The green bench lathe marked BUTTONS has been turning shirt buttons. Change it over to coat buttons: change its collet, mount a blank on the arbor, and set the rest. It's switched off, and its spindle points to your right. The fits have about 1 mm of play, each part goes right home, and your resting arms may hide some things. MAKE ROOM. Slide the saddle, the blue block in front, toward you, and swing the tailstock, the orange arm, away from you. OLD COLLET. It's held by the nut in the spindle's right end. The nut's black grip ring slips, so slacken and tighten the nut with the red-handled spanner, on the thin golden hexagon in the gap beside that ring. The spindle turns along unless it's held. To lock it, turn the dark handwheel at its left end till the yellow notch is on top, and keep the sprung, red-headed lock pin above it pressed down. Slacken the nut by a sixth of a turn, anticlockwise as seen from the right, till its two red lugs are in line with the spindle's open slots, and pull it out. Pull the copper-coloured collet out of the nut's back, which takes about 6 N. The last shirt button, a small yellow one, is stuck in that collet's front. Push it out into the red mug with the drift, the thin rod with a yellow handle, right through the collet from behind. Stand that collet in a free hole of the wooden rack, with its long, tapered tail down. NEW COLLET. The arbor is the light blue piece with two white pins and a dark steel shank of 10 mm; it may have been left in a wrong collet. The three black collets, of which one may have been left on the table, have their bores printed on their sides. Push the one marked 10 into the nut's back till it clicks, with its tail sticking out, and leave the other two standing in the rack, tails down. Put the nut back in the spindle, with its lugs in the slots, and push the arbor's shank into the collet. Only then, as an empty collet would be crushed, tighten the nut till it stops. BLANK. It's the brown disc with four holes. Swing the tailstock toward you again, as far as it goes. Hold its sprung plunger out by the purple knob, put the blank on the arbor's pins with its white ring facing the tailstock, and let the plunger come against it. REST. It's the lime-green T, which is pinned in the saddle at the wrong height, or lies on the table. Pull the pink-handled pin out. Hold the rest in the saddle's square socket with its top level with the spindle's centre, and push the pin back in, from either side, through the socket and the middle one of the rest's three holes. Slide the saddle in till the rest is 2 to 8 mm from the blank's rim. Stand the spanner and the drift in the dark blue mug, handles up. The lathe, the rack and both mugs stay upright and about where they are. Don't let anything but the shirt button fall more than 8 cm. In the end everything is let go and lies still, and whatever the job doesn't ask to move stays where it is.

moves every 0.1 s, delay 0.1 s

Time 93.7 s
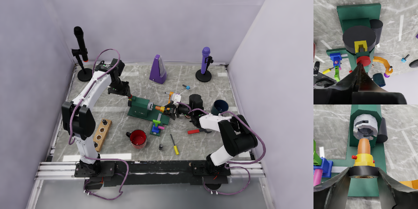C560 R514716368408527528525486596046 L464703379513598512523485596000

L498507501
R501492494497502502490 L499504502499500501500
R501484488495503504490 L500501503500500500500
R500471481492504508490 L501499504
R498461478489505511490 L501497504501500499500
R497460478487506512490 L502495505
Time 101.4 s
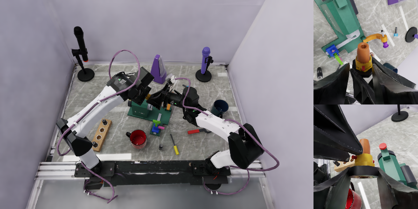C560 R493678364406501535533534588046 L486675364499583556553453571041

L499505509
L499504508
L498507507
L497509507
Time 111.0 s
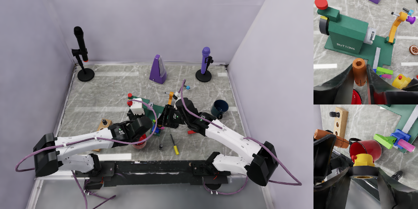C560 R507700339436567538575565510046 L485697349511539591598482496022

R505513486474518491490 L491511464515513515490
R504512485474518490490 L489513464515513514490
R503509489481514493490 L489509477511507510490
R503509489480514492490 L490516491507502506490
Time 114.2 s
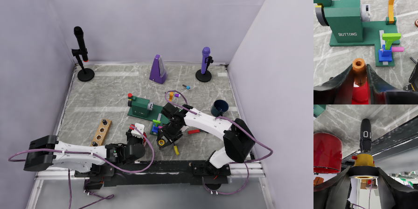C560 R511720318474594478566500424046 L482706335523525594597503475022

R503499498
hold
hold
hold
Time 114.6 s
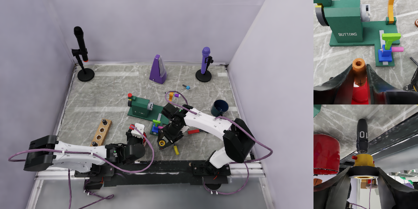C560 R512720318475594476565498424046 L482706335523525594597503475022

hold
R498501501501499500490
R498503501501498500490
R497506501
R497508501501497499490
R497507500500497499490
R498506501
R497503501
R497502501502497500490
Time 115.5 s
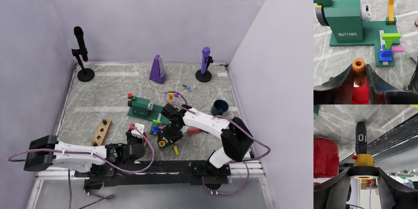C560 R512722318477594474565495424046 L482706335523525594597503475022

R497502502502497500490
R497502502502497501490
R497501502502498501490
R497500502502498501490
R497499502
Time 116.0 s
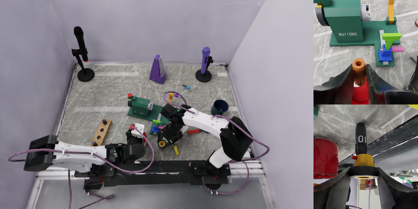C560 R512722318477594474566495425046 L482706335523525594597503475022

R498499502
R499499502
R499499502
R499499502
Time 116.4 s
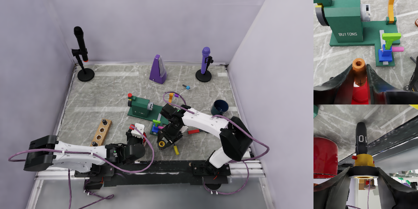C560 R512723317477594474567496426046 L482706335523525594597503475022

R499499502
R499499502
R499499501
R499498501
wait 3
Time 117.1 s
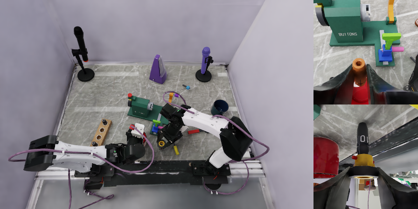C560 R511722318477594475567497426046 L482706335523525594597503475022

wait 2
R500502500
R500504500
R500506500
R500508500
R501510499
R502512498
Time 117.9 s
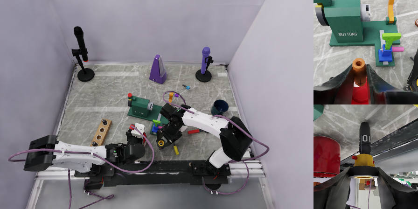C560 R511722319476594476567498426046 L482706335523525594597503475022

R503511497
R504510496
R505510495
R505510495
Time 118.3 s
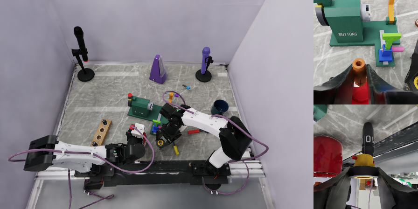C560 R510723319475594477567499426046 L482706335523525594597503475022

R505510495
R505510495
R505510495
R506510495499500497490
R507510496499500497490
R507510496499500496490
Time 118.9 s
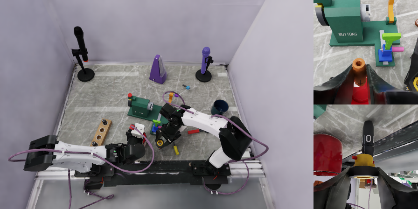C560 R509723319473593476567500426046 L482706335523525594597503475022

R508510496499500496490
R508510496499500496490
R508510496499500496490
R506506497500500497490
R504502499
R503499499500500498490
R501495501500500499490
R501495501
R501495501
R503496499
R505496498500500497490
R506496497500500496490
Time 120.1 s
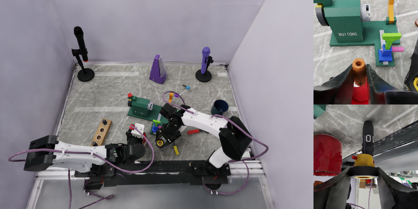C560 R509723319474593476567500426046 L482706335523525594597503475022

R507496497500500496490
R506497497500500497490
R505498498
R503497499
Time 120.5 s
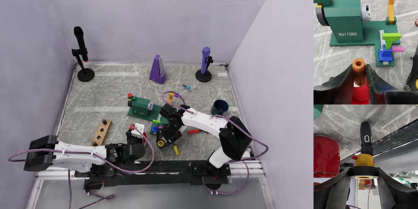C560 R510723318476594475567498426046 L482706335523525594597503475022

R503497499
R503497499
R503497499
R503497499
R502497500
R501497501
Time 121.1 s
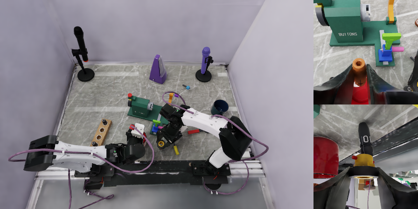C560 R511723318477594475567496426046 L482706335523525594597503475022

R499497501
R498497501
R498497500
R498497500
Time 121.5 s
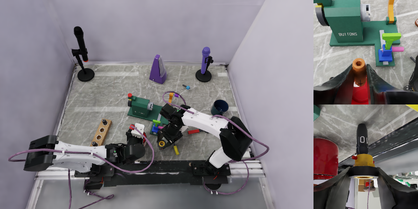C560 R512723318478594476567496426046 L482706335523525594597503475022

R498498500
R498499500
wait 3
R499501500
hold
R499503499
R500504499
R500505499
R500505499
R500506498
R500507498
R501507498
R501507498
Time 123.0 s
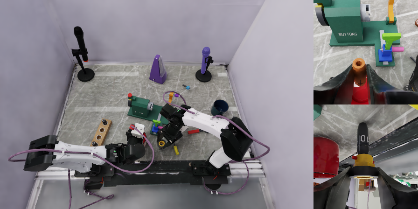C560 R511722318477594476567497426046 L482706335523525594597503475022

R501507498
R502507498
R502507498
R502507497
R502507497
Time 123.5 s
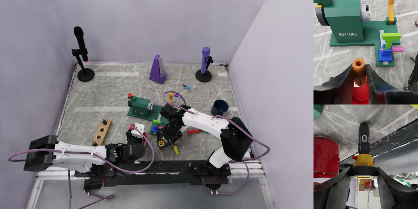C560 R511723318477594476567498426046 L482706335523525594597503475022

R502505498
R501503500
R501502500
hold
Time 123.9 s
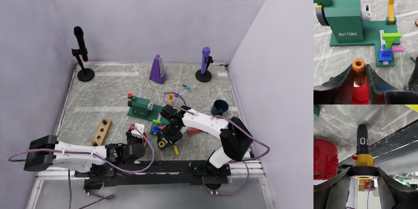C560 R511724318477594476567497426046 L482706335523525594597503475022

hold
hold
hold
hold
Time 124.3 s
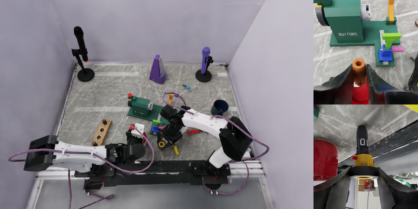C560 R512724317477594476567497426046 L482706335523525594597503475022

R500502500
R500503501
R500505501
R499506501
R499507501
R499508501
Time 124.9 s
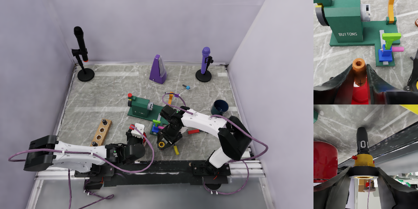C560 R512725317478594475567496426046 L482706335523525594597503475022

R499509502
R500509501
R499509502
R500509502
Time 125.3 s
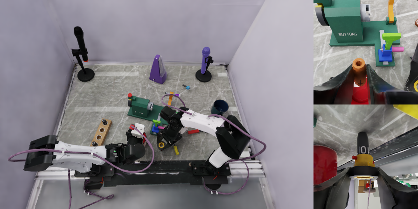C560 R512728317478594475567496426046 L482706335523525594597503475022

R501509502502500499490
R504510502502500497490
R506512502502500496490
R508514503503500494490
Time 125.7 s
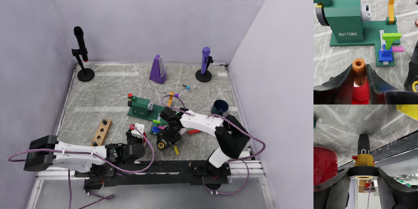C560 R511729317477594475567497426046 L482706335523525594597503475022

R510515504503500493490
R511515504504500493490
R510512504504500494490
R511512504504500493490
